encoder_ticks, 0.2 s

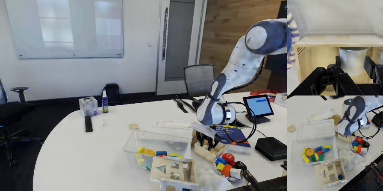R joints 6 49 -4 -118 10 167 59, 542 7 40, -1 0 -100, 91 41 -1, 44. Camera -141 615 676, 89 -29 -36, -30 -95 3
2113,2611,2004,701,2161,3947,2715,44

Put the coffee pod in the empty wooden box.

2111,2614,2006,700,2162,3960,2714,5
